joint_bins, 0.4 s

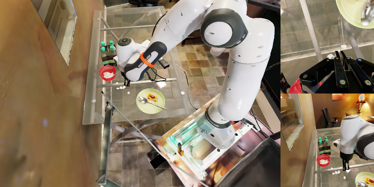R joints 18 20 10 -129 -7 149 -16, 479 264 69, 0 1 -100, -77 64 1, 8. Camera -49 527 898, 44 -29 -85, -56 -83 0

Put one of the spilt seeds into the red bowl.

130 148 125 168 128 108 138 1
